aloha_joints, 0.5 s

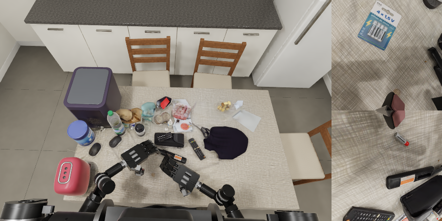R joints 92 -81 -114 -78 -66 -39 46, 292 -95 48, -20 74 -64, 97 22 -5, 113, tips -36 86 166, 55 205 223, 49 232 198, 53 250 165. L joints 83 84 115 94 129 33 44, 344 134 100, -33 -80 -50, -86 3 51, 115, tips -32 -93 163, 49 -213 208, 46 -239 182, 45 -258 151. Camera 79 -17 1371, 47 1 -88, 3 -100 0
[1.442, 1.461, 2.001, 1.633, 2.243, 0.580, 0.776, 0.94, -0.032, -0.093, 0.163, 0.049, -0.213, 0.208, 0.046, -0.239, 0.182, 0.045, -0.258, 0.151, 1.605, -1.422, -1.993, -1.359, -1.155, -0.684, 0.799, 0.96, -0.036, 0.086, 0.166, 0.055, 0.205, 0.223, 0.049, 0.232, 0.198, 0.053, 0.250, 0.165]

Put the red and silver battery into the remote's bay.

[1.442, 1.461, 2.001, 1.633, 2.243, 0.580, 0.776, 0.94, -0.032, -0.093, 0.163, 0.050, -0.213, 0.208, 0.047, -0.239, 0.182, 0.045, -0.258, 0.151, 1.595, -1.442, -1.973, -1.318, -1.107, -0.714, 0.703, 0.96, -0.035, 0.086, 0.166, 0.054, 0.205, 0.223, 0.049, 0.232, 0.198, 0.053, 0.250, 0.165]
